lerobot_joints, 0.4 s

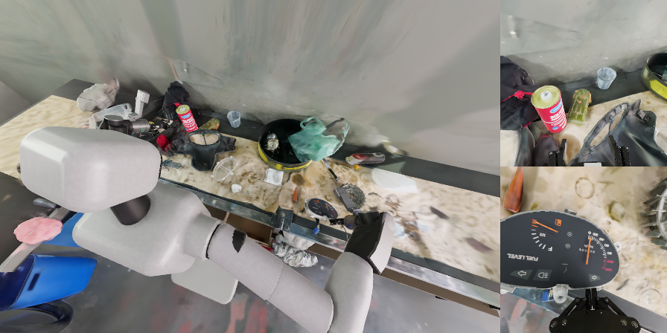R joints -69 75 57 -78 23 35 62, 275 -623 55, 20 7 -98, 39 -92 2, 0. L joints 8 57 -20 -125 -74 59 9, 468 314 240, 79 -23 -57, -27 -96 2, 70. Camera -21 -293 850, 50 16 -85, 31 -95 0
{"right_j1.pos": -68.5, "right_j2.pos": 75.0, "right_j3.pos": 57.1, "right_j4.pos": -77.5, "right_j5.pos": 23.3, "right_j6.pos": 35.0, "right_j7.pos": 62.5, "right_grip.pos": 0, "left_j1.pos": 7.8, "left_j2.pos": 56.8, "left_j3.pos": -19.8, "left_j4.pos": -124.6, "left_j5.pos": -74.0, "left_j6.pos": 59.5, "left_j7.pos": 9.4, "left_grip.pos": 100}

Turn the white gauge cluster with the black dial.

{"right_j1.pos": -69.5, "right_j2.pos": 85.9, "right_j3.pos": 51.4, "right_j4.pos": -66.8, "right_j5.pos": 25.6, "right_j6.pos": 20.6, "right_j7.pos": 64.0, "right_grip.pos": 0, "left_j1.pos": 7.8, "left_j2.pos": 56.8, "left_j3.pos": -19.8, "left_j4.pos": -124.6, "left_j5.pos": -74.0, "left_j6.pos": 59.5, "left_j7.pos": 9.4, "left_grip.pos": 100}
